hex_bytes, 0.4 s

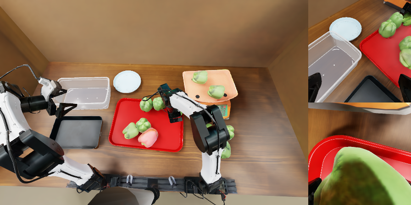R 121 809 373, 24 96 16, 15 12 -98, 90. L -377 573 333, 61 59 53, 67 -3 -75, 96. Camera 845, 0 88 48, 100 0 0

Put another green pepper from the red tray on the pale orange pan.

8028047FB8047F9801498800800800800800800000
